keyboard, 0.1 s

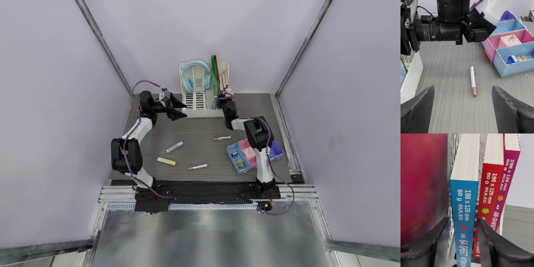R 122 810 762, -16 -5 99, 99 0 16, 29. L -103 673 538, 100 0 5, 5 -3 -100, 58. Camera 966, -3 86 50, 100 3 0

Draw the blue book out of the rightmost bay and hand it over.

R> w2 L> x1
